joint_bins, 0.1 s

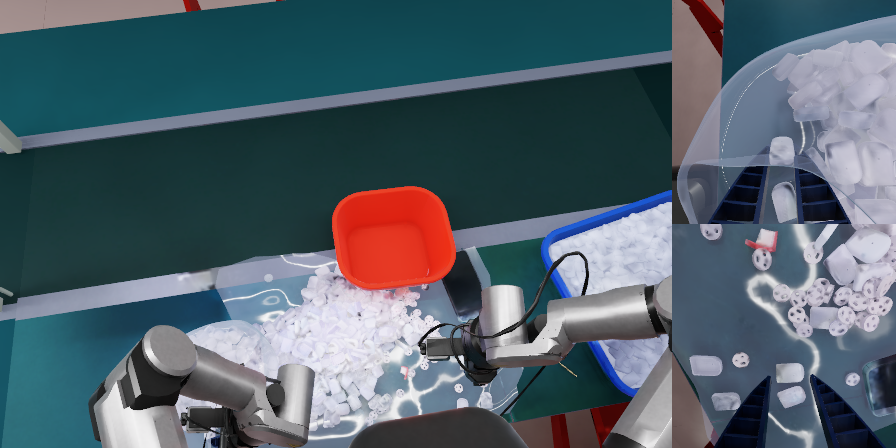R joints -83 -73 110 -123 113 -51 87, 255 -256 33, 0 0 -100, 98 -18 0, 39. L joints -83 37 -120 -114 -111 -86 79, 205 284 16, 0 65 -76, 99 -9 -7, 21. Camera 120 49 1102, 42 -7 -91, -17 -99 0

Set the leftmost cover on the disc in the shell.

128 128 128 128 128 128 128 97 128 128 128 128 128 128 128 30
